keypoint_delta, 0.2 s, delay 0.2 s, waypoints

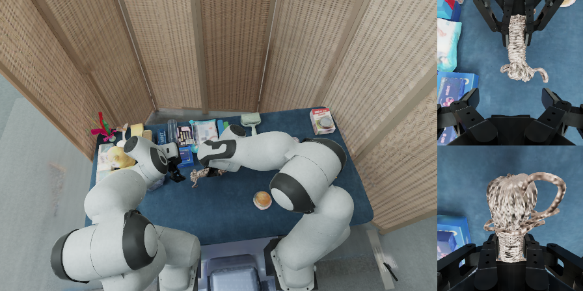R -82 1132 509, -41 90 -12, 29 0 -96, 28. L -194 1071 491, 41 91 11, 26 0 -97, 85. Camera 1253, -2 87 50, 100 3 0

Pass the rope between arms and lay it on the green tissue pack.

R473500501508500476491500529 L500500500500500499500500500
